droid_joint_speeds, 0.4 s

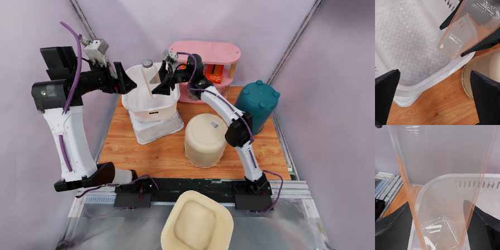R joints 38 134 136 12 -67 14, 363 178 388, -27 96 9, 96 27 -2, 60. L joints 9 81 123 -72 33 5, 307 264 460, 80 -42 -43, -37 -91 20, 84. Camera -112 11 859, 51 2 -86, 2 -100 -2

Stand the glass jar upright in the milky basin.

[0.00, 0.02, 0.02, -0.01, 0.00, 0.01, 0.77, 0.01, 0.29, 0.34, -0.02, 0.48, 0.40, 0.00]
